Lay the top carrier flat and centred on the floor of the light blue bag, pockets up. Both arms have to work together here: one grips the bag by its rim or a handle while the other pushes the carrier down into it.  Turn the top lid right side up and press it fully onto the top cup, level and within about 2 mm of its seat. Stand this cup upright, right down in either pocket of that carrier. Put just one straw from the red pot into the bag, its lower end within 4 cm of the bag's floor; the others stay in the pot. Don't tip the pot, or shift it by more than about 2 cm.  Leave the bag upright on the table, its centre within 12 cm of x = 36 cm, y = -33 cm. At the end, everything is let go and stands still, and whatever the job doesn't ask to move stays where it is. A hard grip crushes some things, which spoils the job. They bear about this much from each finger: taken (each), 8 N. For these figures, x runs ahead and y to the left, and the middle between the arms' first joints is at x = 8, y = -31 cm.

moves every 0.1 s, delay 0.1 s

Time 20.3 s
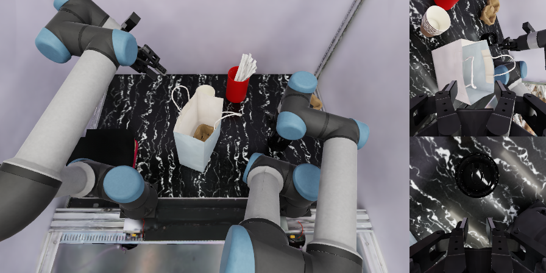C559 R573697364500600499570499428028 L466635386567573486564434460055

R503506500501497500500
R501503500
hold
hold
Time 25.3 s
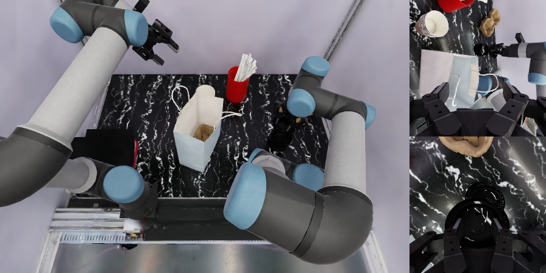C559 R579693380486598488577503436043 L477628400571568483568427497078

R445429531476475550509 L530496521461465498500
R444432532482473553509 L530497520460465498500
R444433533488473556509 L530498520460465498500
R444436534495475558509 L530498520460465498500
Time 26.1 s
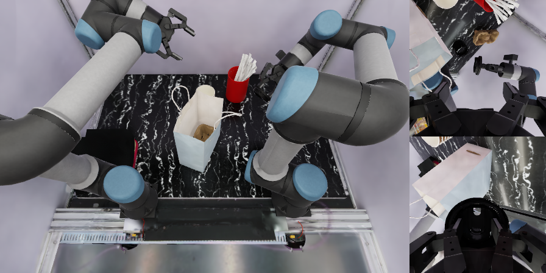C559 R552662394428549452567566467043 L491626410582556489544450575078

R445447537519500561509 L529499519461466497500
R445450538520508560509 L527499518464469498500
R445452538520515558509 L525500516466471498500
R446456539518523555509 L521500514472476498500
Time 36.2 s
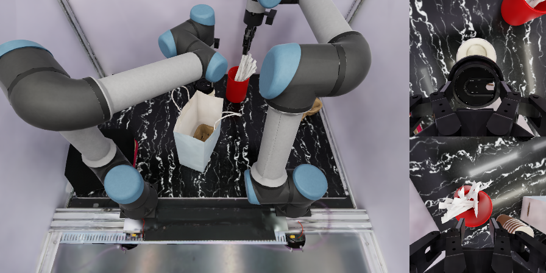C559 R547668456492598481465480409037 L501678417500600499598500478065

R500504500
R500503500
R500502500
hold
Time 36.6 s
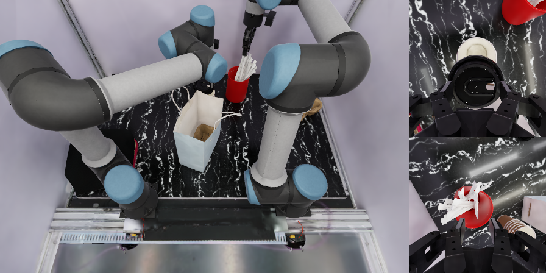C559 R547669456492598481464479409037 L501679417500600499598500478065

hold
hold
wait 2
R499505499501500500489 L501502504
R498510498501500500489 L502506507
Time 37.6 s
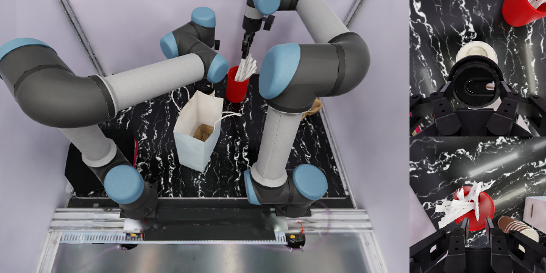C559 R546675455492598481464479409026 L502683421499600499598500478065

R496531493 L505527517
R497526494 L503526512
R498518496 L502526508
R498511498 L500527504
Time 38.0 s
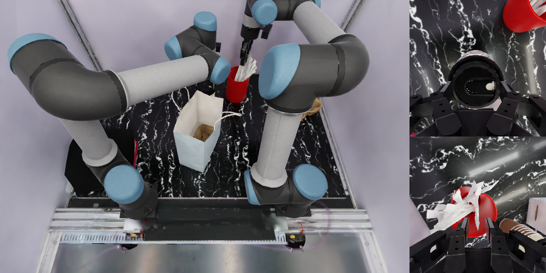C559 R546682453492598481464479409026 L503689424500600499598500478065

R499506499501500500480 L500524502
R499502499501500500480 L499522501
R499501499500500500480 L499516501
L499511501
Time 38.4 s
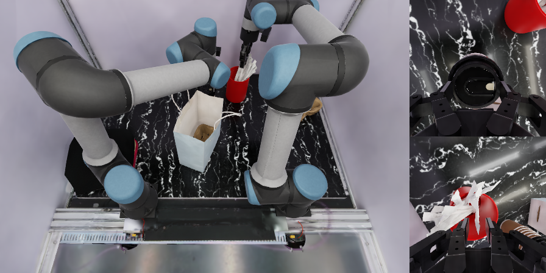C559 R545684453492598481464479409015 L503694425500600499598500478065

R500494501500500500491 L499507500
R500489502 L499504500
R501479504 L499498500
R502472505 L499492500
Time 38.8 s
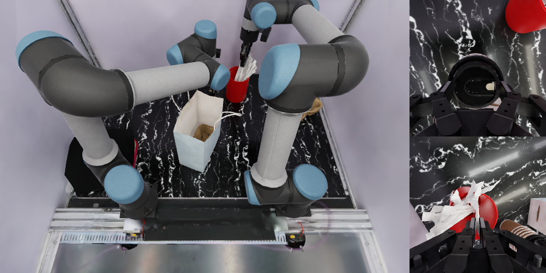C559 R545683453492598481464479409006 L503695425500600499598500478065

R503461507 L499481500
R504453509 L499471500
R506440512 L500454501
R507429514 L500440501
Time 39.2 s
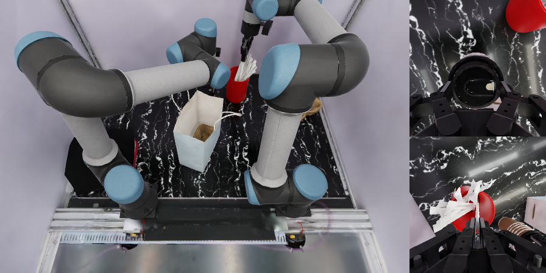C559 R546674455492598481464479409006 L503692425499600499598500478065

R507422515 L500428501
R507418515 L500420501
R505415510 L500410500
R502414506 L500401500
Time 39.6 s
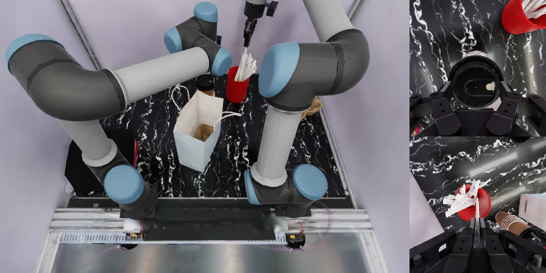C559 R547655458492598481464479409006 L503676425499600499598501478065

R499417500 L500394499
R496421496 L499388498
R495431494 L499397486501496499490
R494440494 L498407473501493499490
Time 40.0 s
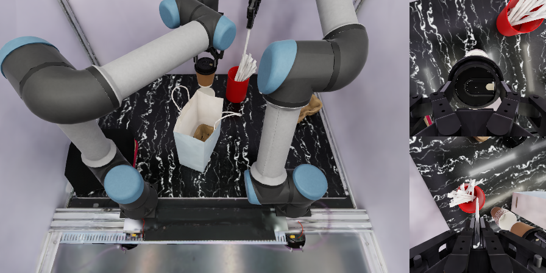C559 R546636458492598481464479409006 L503652425499600499598501478065

R495455495 L497432449501487499490
R496467496 L495452428501482499490
R498479498 L495471412501478499490
R499488499 L494484402501475499490
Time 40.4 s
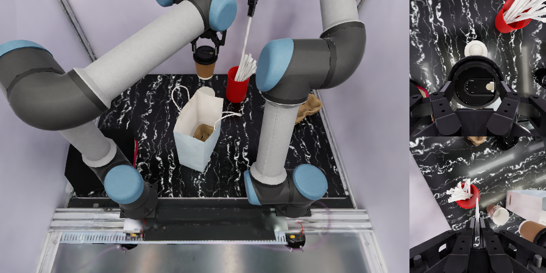C559 R545625457492598481464479409006 L503637413500600499599500490064

R500493500 L493492404501475500490
R500497500 L493497408500477500490
L493499422500480500490
L494500433500483500490
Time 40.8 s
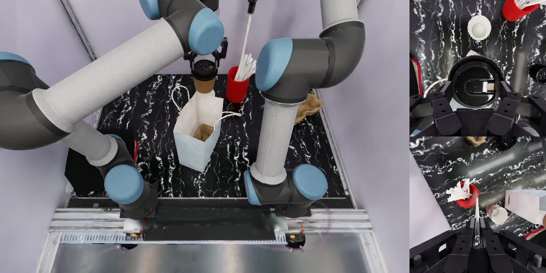C559 R545624457492598481464479409006 L502635390500600500600500510064

L495500450500487500490
L496499462500491500490
L497499476500494500490
L498499485500497500490
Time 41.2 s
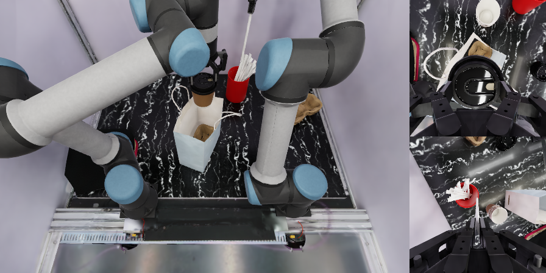C559 R545624457492598481464479409006 L501635379500600500598500520064

L498499492
L498499495
L498498497
L498498498
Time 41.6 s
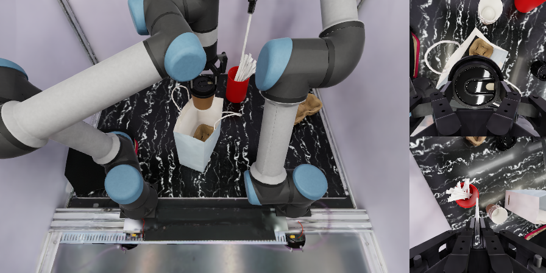C559 R545624457492598481464479409006 L501635377500600500598500521064

L498498498
hold
hold
hold
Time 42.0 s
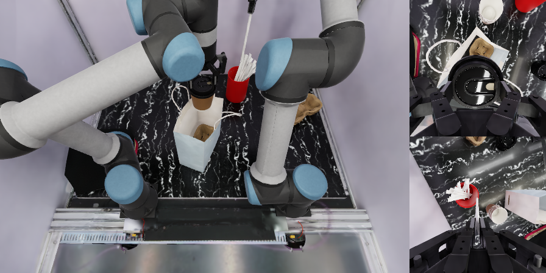C559 R545624457492598481464479409006 L500635376500600500598500521064

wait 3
L500505498
L499509496
L496523489
L493535483
L491549478
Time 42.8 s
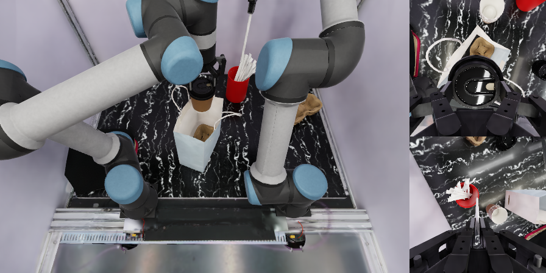C559 R545624457492598481464479409006 L500638375500600500598500521064

L490559475
L491568478
L493573482
L495577487
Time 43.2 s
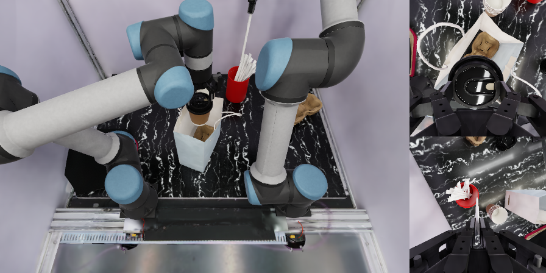C559 R545624457492598481464479409006 L497652369500600500598500521064

L496579491
L497580493
L497579494
L496573490
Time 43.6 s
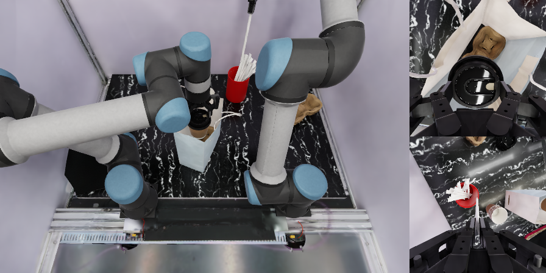C559 R545624457492598481464479409006 L497671367500600500598500521064

L494567485
L493561480
L491557476
L492551479
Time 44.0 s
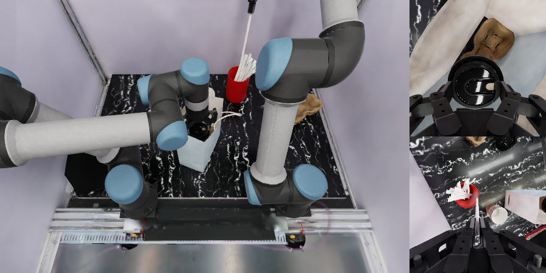C559 R545624457492598481464479409006 L495687364500600500598500521064

L493546482
L496542488
L497540492
L499538496
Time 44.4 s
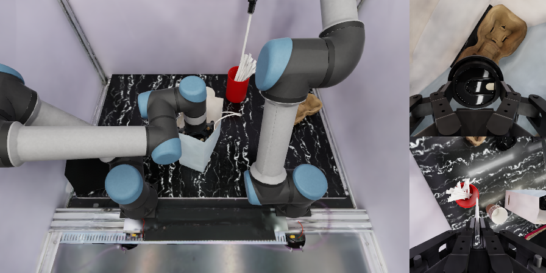C559 R545624457492598481464479409006 L494698360500600500598500521064

L499538498
L500532499
L500527499
L500519499
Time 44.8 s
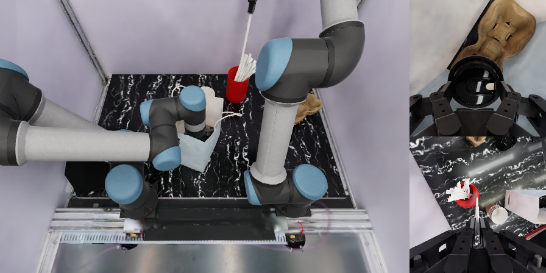C559 R545624457492598481464479409006 L494706359500600500598500521064

L499512499
L499508500
L499505500
L499504500
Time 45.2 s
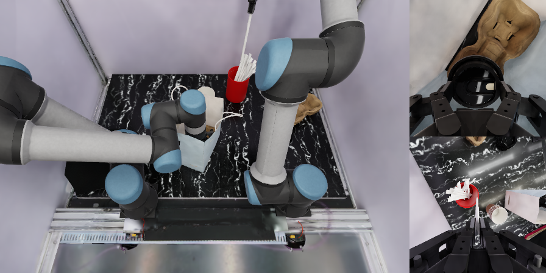C559 R545624457492598481464479409006 L494708359500600500598500521065

L499503500
L499503500
L499503500
L499503500
L499503500
L499503500
L499503500
L499503500
L499503500
L499503500500499500514
L499503500500499500506
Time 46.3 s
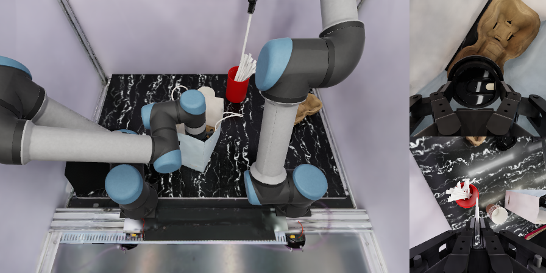C559 R545624457492598481464479409006 L494708359500600500598500521065

L499503500500499500506
L499503500500499500506
L499503500
L499502500
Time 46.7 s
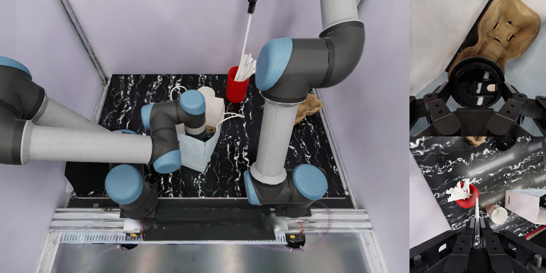C559 R545624457492598481464479409006 L494709359501600500598499522071

L499502500
hold
hold
hold
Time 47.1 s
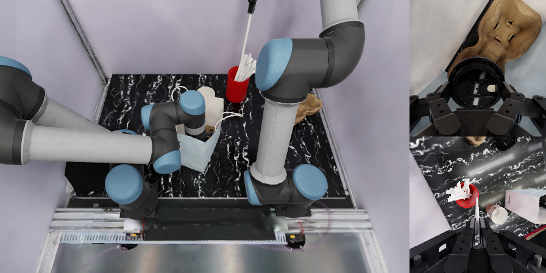C559 R545624457492598481464479409006 L494709359501600500597499522071

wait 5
L500495500
L500489500
L501477502
L502466504
